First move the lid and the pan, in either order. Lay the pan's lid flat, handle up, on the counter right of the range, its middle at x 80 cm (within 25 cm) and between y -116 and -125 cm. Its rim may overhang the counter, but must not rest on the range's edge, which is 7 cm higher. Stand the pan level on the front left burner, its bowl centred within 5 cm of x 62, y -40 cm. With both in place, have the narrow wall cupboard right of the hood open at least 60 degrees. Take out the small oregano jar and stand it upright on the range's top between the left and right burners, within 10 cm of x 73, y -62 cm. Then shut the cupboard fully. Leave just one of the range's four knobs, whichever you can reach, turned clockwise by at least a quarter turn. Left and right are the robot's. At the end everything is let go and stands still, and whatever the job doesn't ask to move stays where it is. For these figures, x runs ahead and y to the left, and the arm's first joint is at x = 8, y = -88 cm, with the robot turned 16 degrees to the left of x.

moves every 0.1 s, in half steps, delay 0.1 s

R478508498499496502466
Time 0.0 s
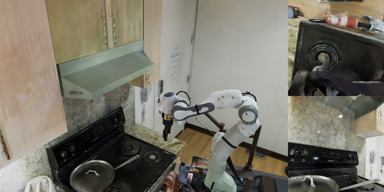C525 R540745584501600501465501406088e652661544

R455514497500490504466
R402532492500478507469
R357546489498468511478
R324558486498462511487
R306564486496460511500
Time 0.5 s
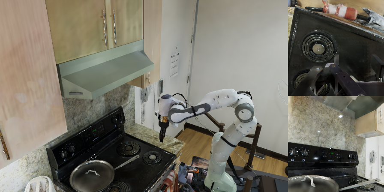C525 R529749582496600502474501403056e644659547

R297566488496458511500
R295566489496458511500
R295566489496458511500
R293568488496458511500
R296574487496456514500
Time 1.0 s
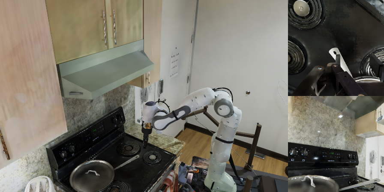C525 R496761580488599499500499400054e615658555

R298582486496456514500
R311598485496454514500
R323610485498454515500
R357612486496460514500
R388610489496466514500
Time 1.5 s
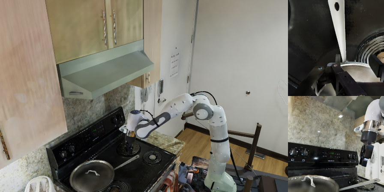C525 R465778576481598494527499404054e587667560

R421584495496474511500
R446558500497482510500
R464524502498490508500
R476504502499494506500
R481492500497496505500
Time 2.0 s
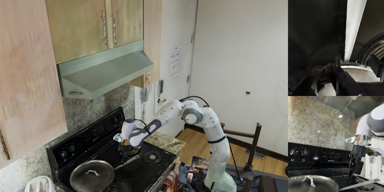C525 R455793575479597491540500408054e573677563

R486490501497498505500
R487492502
R490494501
R492496502
R493498500
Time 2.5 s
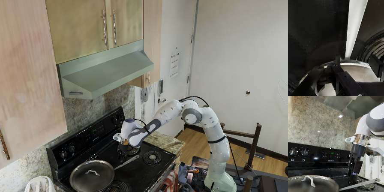C525 R454792575478597490540500409054e573677564

R496500500
hold
hold
hold
hold
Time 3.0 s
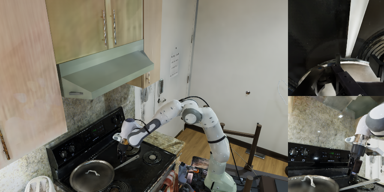C525 R453792575477597489541500409054e572678564

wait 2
R498512499
R495524497
R490554494
R484578492
R482584491
R479580492
R483558494
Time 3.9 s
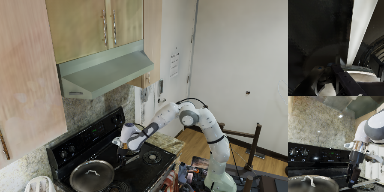C525 R452803574477597489540499409054e568682565

R484538495
R489518496
R493504496
R496498495
R498496496
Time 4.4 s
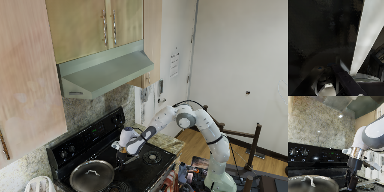C525 R450809574477597489540499408054e564686566

R499498497
hold
hold
hold
hold
hold
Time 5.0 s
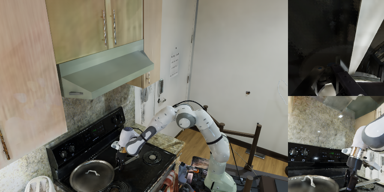C525 R449809573476596489541499409054e564686565

R502500504503500499460
R502500504503500499460
R502500504501500498460
R501500503500500500460
R502498501500500500466
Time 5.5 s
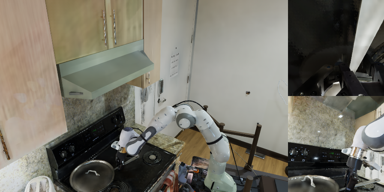C525 R450809573477597489541500409029e564686565

R502498501500500500475
R501500498500500500482
R501500498500500500482
R501500498500500500482
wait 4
R503490499
R504480498
R526468483500502500490
R549458469500504500490
R579458450500508500490
R604460436500510500490
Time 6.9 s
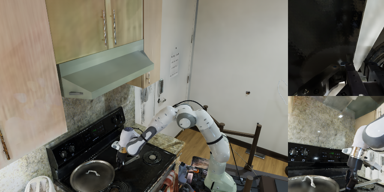C525 R451809572476597489540500408018e565685564

R620460428500510500490
R629462426500510500490
R632462428500510500490
R631462429499512502490
R630462431501512503490
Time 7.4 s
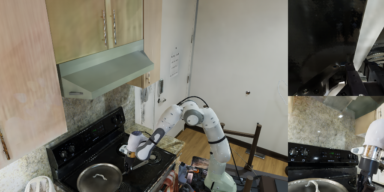C525 R468809560477597491535499406018e574676559

R629462433501512503490
R624464437501512503490
R618468440500512504490
R591482457500510504490
R568494473501508505490
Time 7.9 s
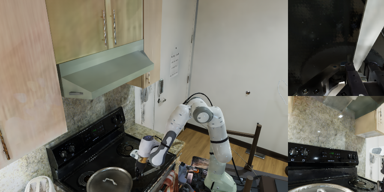C525 R487809547477597492529499404018e584668554

R539498489500506504490
R523498497
R518498501
R516498500
R516498500
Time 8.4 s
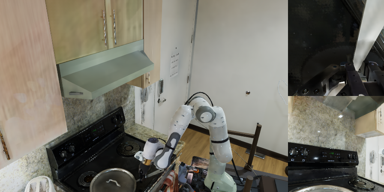C525 R492810545475597493527500404018e586667552

R516498500
R516498500
R516498500
R516498500
R516498500
R513498501
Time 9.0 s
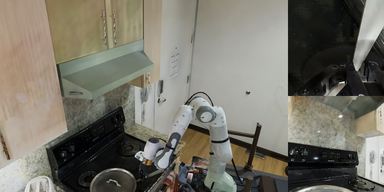C525 R493810545475596493526500404018e587667552

R509498501
R504498500
hold
hold
R496498500
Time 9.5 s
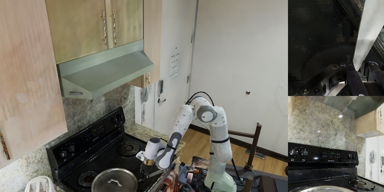C525 R495810545475597493526499403017e588666552

R496498500
R496498500
R496498500
R496498500
R496498500
R496498500
R496498500
R496498500
R496498500
R496498500
R496498500
R496498500500498500527
R496498500502498501527
R496498500502498501527
R496498500502498501526
R500502500502498501517
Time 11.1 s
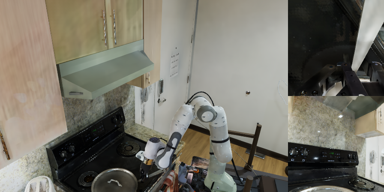C525 R494809545475597493525499403031e588666552

R502506501501498498508
R503506502
R502506501
R502504501
R501504503
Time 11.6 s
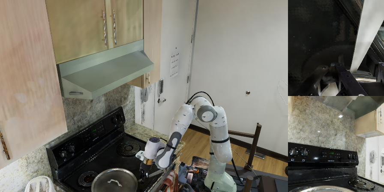C525 R494809545475597493526499403044e588666552

R501504503
R501504503
R499504502
R500478500500506500500
R500454500500512500500
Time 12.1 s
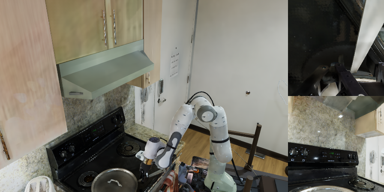C525 R494809545476597493526500404044e589665552

R481398493500530500500
R464350486499544502500
R415356467499554502500
R376382454498558503500
R342438445499558502500
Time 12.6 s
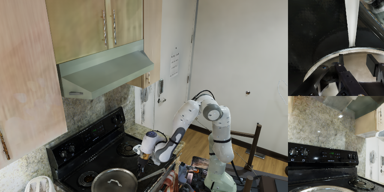C525 R487791543475597498508500400044e595663550

R319488440498554499500
R320522446498548499500
R329538451498542499500
R365538465501532498500
R397528473501524498500
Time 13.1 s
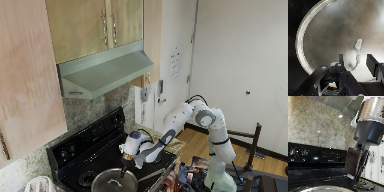C525 R461785534475597505479500402044e583669546

R433518483500516500500
R460510490500510500500
R478506494500508500500
R487504495500506500500
R491504495
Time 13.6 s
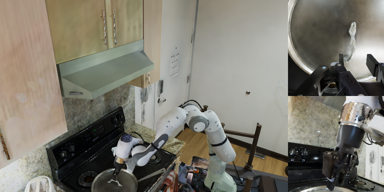C525 R451787532475597507473500404044e574676543

R492506493
R494508494
R496506495
R497504498
hold
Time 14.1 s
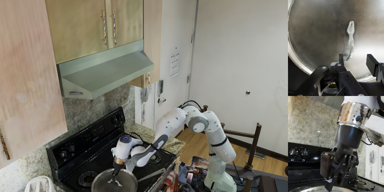C525 R450788531476597508471500404044e573677542

hold
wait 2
R498516503
R495532504
R489554507
R482570510
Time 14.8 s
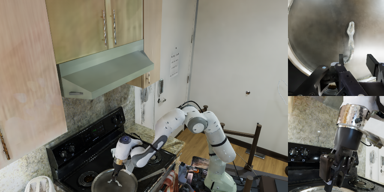C525 R450790531477597508471501404044e572678542

R476564509
R476552509
R478530505
R482512503497500505500
R485500502497500505500
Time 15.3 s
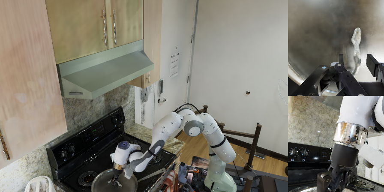C525 R449800532478597509471502404044e567683541

R487496502497500505500
R490498501497500505500
R492500502
R495502501
hold
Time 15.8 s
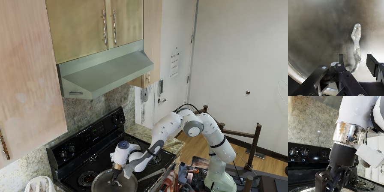C525 R447799533476597508471501404044e567683542

hold
R503502495
R505500496
R505500496
R505500499
